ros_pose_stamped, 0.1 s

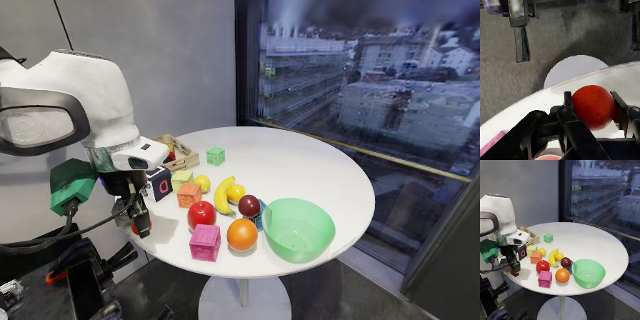R 314 -32 52, -1 0 -100, 9 100 0, 41. Camera 255 -418 399, 60 63 -48, 72 -69 -1
pose: {position: {x: 0.3137, y: -0.0317, z: 0.0524}, orientation: {x: -0.044, y: -0.999, z: 0.001, w: 0.006}}
gripper: {position: 0.0406}

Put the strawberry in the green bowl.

pose: {position: {x: 0.3092, y: -0.0325, z: 0.0898}, orientation: {x: -0.044, y: -0.999, z: 0.002, w: 0.000}}
gripper: {position: 0.0008}
